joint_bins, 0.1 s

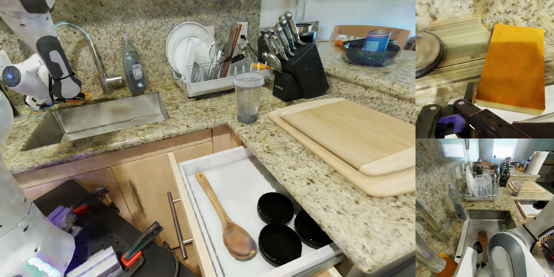R joints 34 46 27 -98 -131 153 -54, 429 660 176, 62 54 -57, 64 -76 -2, 88. Camera 44 -436 522, 66 51 -55, 57 -82 -7

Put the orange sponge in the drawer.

128 128 128 128 128 128 128 252
